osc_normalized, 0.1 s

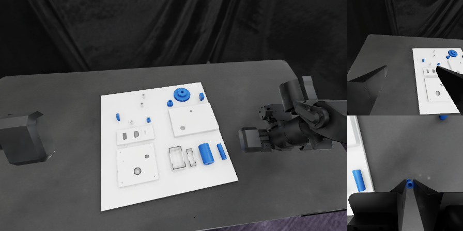R 325 -290 55, 21 -2 -98, -12 -99 0, 9. L 348 246 280, 77 -2 -64, -1 -100 2, 86. Camera 171 22 537, 51 -12 -85, -18 -98 4

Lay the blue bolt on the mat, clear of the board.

[0.000, 0.000, 0.000, 0.000, 0.000, 0.000, 0.94, 0.000, 0.000, 0.000, 0.000, 0.000, 0.000, -1.00]
